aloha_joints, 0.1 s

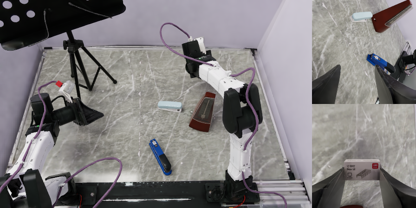R joints 19 118 96 -29 37 1, 503 -244 127, 66 -42 -62, -12 -88 46, 56. L joints 11 63 30 0 62 -15, 265 205 167, 56 -79 -24, -48 -55 68, 57. Camera -183 8 952, 53 -3 -85, -2 -100 2
[0.197, 1.094, 0.527, -0.004, 1.082, -0.263, 0.65, 0.331, 2.067, 1.668, -0.506, 0.650, 0.016, 0.63]

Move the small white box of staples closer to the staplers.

[0.146, 1.089, 0.423, 0.129, 0.985, -0.460, 0.58, 0.422, 2.044, 1.620, -0.538, 0.738, -0.075, 0.61]
